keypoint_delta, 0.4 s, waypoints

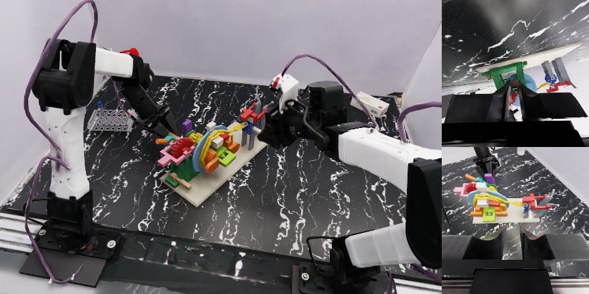R 112 540 626, -66 37 65, 69 -5 72, 33. L -139 642 715, 51 84 -16, 64 -25 72, 18. Camera 716, 0 69 72, 100 0 0

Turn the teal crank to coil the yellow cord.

R500501500497499497503499504 L493511491490503488513494513
